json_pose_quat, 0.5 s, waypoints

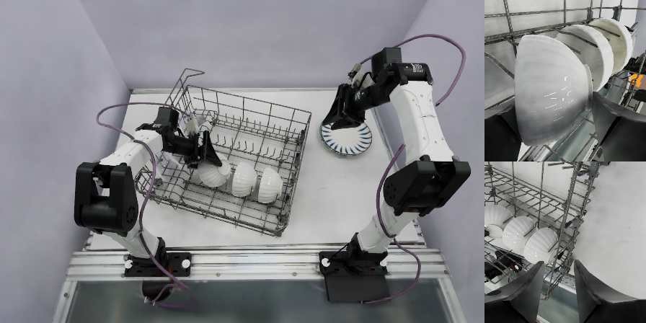R 367 -229 260, 32 48 -82, -6 -85 -52, 35. L 295 137 137, 12 -79 -61, -19 -62 76, 62. Camera -111 43 856, 50 0 -87, -1 -100 0
{"right": {"position": [0.367, -0.229, 0.260], "rotation": [0.265, -0.951, 0.071, -0.147], "gripper": 0.035}, "left": {"position": [0.295, 0.137, 0.137], "rotation": [0.433, 0.894, -0.060, 0.097], "gripper": 0.062}}

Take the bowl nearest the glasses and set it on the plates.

{"right": {"position": [0.367, -0.230, 0.263], "rotation": [0.264, -0.950, 0.074, -0.153], "gripper": 0.036}, "left": {"position": [0.286, 0.142, 0.179], "rotation": [0.456, 0.886, -0.052, 0.073], "gripper": 0.022}}
